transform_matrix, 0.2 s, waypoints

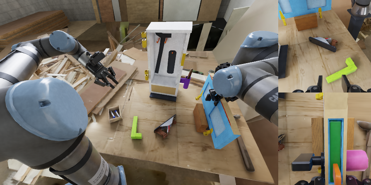R 462 -276 243, -2 0 -100, 3 -100 0, 25. L 499 267 302, -22 -68 -70, -95 30 0, 35. Camera 73 6 734, 65 19 -74, 17 -98 -10
right matrix: 0.999 0.028 -0.023 0.462 0.028 -1.000 -0.003 -0.276 -0.023 0.003 -1.000 0.243; gripper: 0.025
left matrix: -0.211 -0.953 -0.217 0.499 -0.672 0.302 -0.676 0.267 0.710 0.003 -0.705 0.302; gripper: 0.035

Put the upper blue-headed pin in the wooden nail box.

right matrix: 0.999 0.028 -0.027 0.462 0.028 -1.000 -0.003 -0.276 -0.027 0.003 -1.000 0.222; gripper: 0.000
left matrix: -0.210 -0.954 -0.215 0.499 -0.673 0.300 -0.676 0.267 0.710 0.003 -0.705 0.302
